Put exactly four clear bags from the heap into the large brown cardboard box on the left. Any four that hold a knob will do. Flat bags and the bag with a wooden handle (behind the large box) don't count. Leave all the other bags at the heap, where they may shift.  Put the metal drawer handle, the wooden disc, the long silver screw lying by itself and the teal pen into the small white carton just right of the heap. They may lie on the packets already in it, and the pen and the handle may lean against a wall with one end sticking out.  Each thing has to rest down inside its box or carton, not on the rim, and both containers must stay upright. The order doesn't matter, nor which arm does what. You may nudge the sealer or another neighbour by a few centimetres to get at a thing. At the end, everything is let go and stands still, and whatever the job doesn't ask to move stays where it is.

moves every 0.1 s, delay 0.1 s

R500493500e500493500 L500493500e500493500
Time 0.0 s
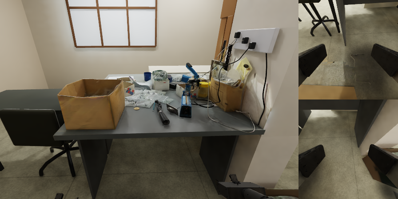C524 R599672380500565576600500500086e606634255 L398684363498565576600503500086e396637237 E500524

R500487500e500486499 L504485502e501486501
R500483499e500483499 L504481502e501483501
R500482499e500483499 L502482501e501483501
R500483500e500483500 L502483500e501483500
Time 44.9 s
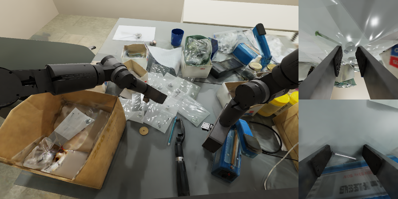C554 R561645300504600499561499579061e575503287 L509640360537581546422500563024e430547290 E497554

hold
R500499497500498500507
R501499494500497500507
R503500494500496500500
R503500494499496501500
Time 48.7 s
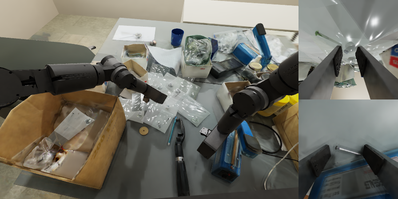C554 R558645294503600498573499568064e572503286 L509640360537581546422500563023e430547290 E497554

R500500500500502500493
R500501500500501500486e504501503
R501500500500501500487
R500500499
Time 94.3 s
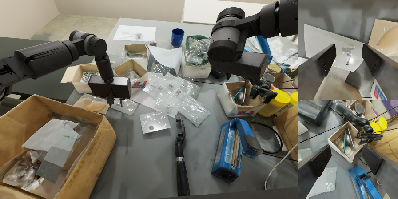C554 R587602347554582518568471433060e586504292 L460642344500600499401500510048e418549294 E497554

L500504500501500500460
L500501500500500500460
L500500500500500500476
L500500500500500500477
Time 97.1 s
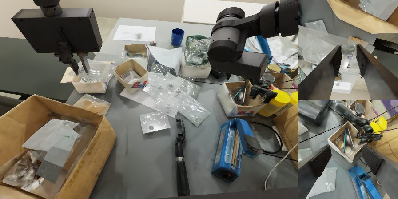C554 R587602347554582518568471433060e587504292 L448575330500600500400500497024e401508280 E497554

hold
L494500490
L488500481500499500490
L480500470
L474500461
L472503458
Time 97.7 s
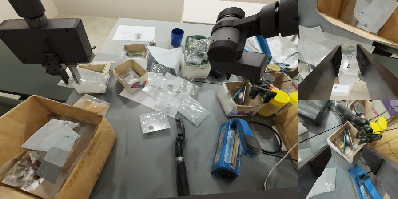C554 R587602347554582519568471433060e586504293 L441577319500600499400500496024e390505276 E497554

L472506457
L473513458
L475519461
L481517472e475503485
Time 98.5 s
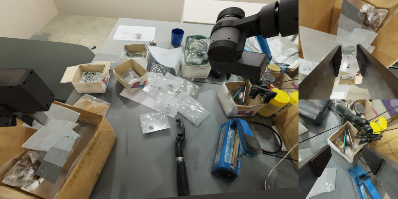C554 R587602347554582519568471433060e586504293 L425586292500600499400500496024e364505263 E497554

hold
L500515500
L500530500500500501490
L500540500
L501545499
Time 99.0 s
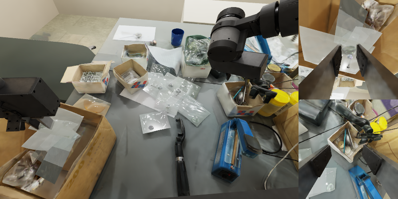C554 R587602347554582519568471433060e586504293 L425594293500600501400500496024e364507265 E497554

L501535499
L500523500
L500511500
L500503500
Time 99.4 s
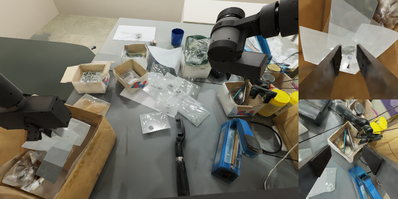C554 R587602347554582519568471433060e586504293 L425607293500600500400500496024e365512270 E497554

L500501500500500500518e498507504
L500500500500500500518e498506503
L500500500500500500509
hold
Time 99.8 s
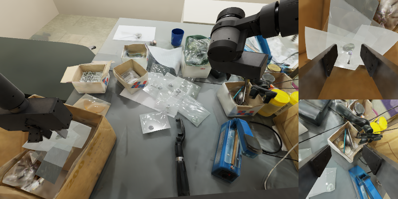C554 R587602347554582519568471433060e586504293 L425608292499600500400499496042e364513271 E497554

hold
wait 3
L500497500
L500493500
L500476502
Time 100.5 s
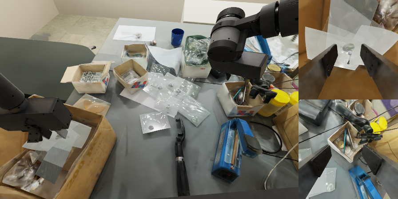C554 R587602347554582519568471433060e586504293 L425608292499600500400499496042e364513270 E497554

L501461503500499500500e500491492
L503466507500486500500e505490495
L504475511500475500500
L505479514500474500500
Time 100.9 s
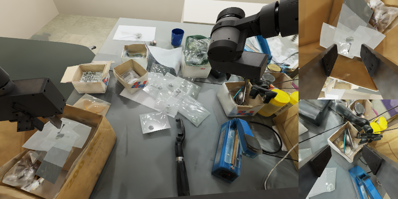C554 R587602347554582519568471433060e586504293 L426594295500600500402500481042e366509268 E497554

L505481515500474500500
L506487516501473501500
L506491517501473501500
L505496516500474500500
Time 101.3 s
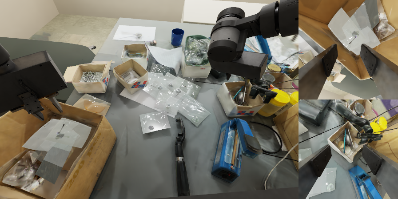C554 R587602347554582519568471433060e586504293 L428588302499600500418499442042e372504267 E497554

L505499516500474500500
L506503517500474500500
L506506517500474500500
L505505513500480500500
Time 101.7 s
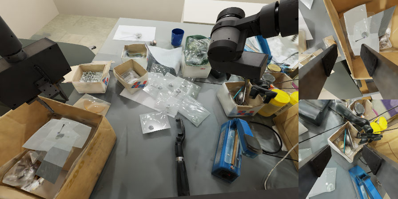C554 R587602347554582519568471433060e586504293 L430588309499600500449499414042e378502269 E497554

L504504510500486500500
L502502505500493500500
hold
hold
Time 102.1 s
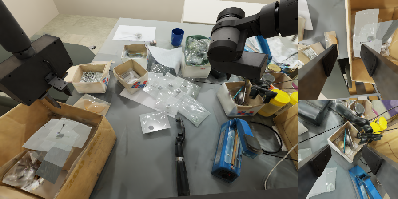C554 R587602347554582519568471433060e586504293 L432588313499600500464500407042e381501270 E497554

hold
L504509499503498499495
L508518498505496497495
L506519499503497498495
L503518500
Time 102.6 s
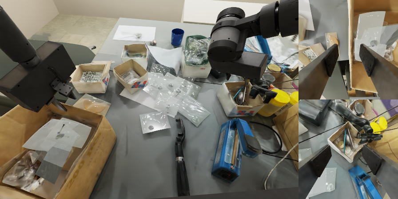C554 R587602347554582519568471433060e586504293 L434593312501600504468504405038e380501270 E497554

L501518499
L500518500
L500510500501500500495
L500502500501500500495
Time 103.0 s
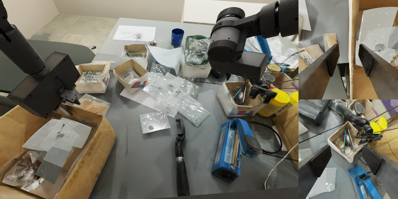C554 R587602347554582519568471433060e586504293 L434601312501600505469505405034e380503272 E497554

L500500500500500500494
L500500500500500500494
L500500500500500500494
L500500500500500500494
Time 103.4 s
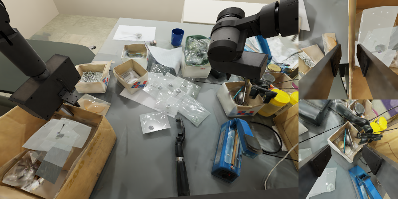C554 R587602347554582519568471433060e586504293 L434602312501600505468505405026e380504272 E497554

L500500500500500500494
L500500500500500500494
L500500500500500500494
L500500500500500500494
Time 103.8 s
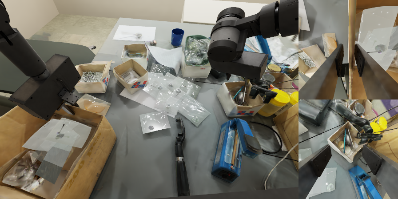C554 R587602347554582519568471433060e586504293 L434602312501600505468505405018e380504272 E497554

L500500500500500500494
L500500500500500500495
L500500500500500500495
L500500500500500500495
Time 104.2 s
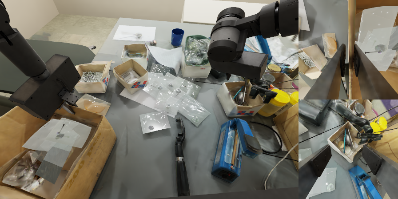C554 R587602347554582519568471433060e586504293 L434602311501600505468505405010e380504272 E497554

L500499500500500500495
L500499501500500500495
hold
hold
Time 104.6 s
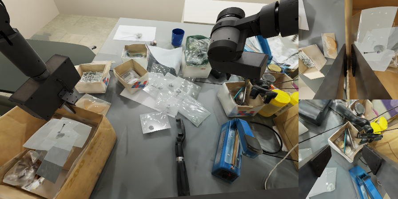C554 R587602347554582519568471433060e586504293 L434602311501600504469504405005e380504272 E497554

L500500500500500500507
hold
hold
hold
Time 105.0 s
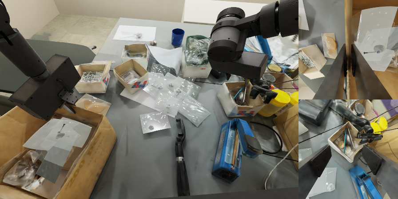C554 R587602347554582519568471433060e586504293 L434602311501600504469504405005e381504272 E497554

hold
L503500506
L507500512500499500500
L508500514
L508500514500498500500
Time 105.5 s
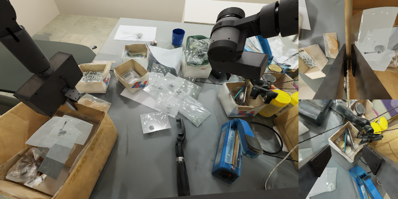C554 R587602347554582519568471433060e586504293 L436602315501600504469504405005e383504274 E497554

L509500514500497500500
L508500514
L508500514500498500500
L508500514500497500500
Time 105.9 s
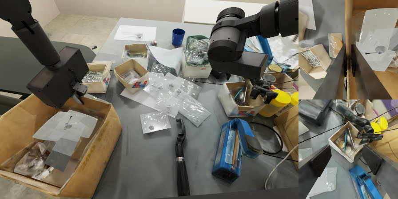C554 R587602347554582519568471433060e586504293 L439602321500600504471504404005e388506277 E497554

L509500514
L509500514
L505500507
hold
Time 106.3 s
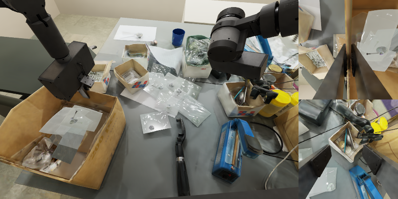C554 R587602347554582519568471433060e586504292 L442602327500600505473504404005e393508280 E497554

hold
hold
L500500500500498499522
L500500500500499499522
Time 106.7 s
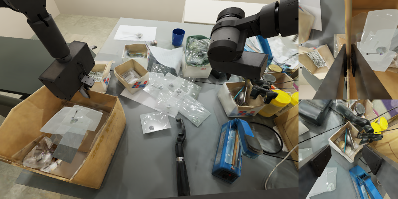C554 R587602347554582519568471433060e586504293 L443602328500600505474505404013e394508280 E497554

L500500500500500500505
hold
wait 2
L500486499
L499472498
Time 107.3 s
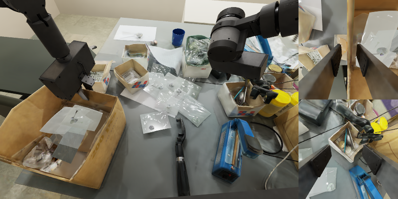C554 R587602347554582519568471433061e586504293 L443601327501600505474505404027e393508280 E497554

L499460498500500500529
L499453497500500500529
L500458497500500500506
L500465497
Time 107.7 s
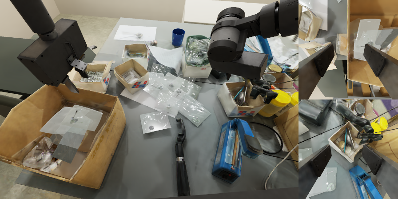C554 R587602347554582519568471433061e586504293 L442583327501600505474505403056e394503276 E497554

L500482498
L500496499
hold
hold
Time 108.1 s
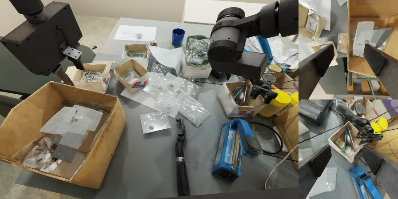C554 R587602347554582519568471433061e586504293 L442576326501600505474506403056e395500273 E497554

hold
hold
hold
hold
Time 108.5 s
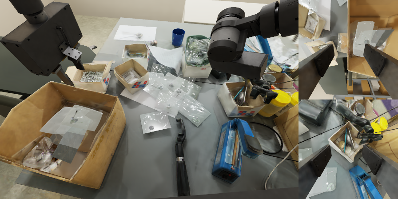C554 R587602347554582519568471433061e586504293 L442576326501600505474505403056e395500273 E497554

hold
hold
hold
hold
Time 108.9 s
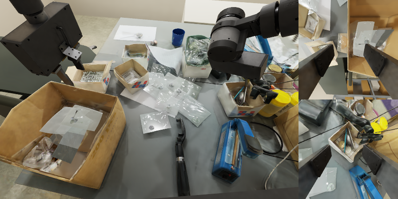C554 R587602347554582519568471433061e586504293 L442576326501600505474505403056e395500273 E497554

hold
hold
hold
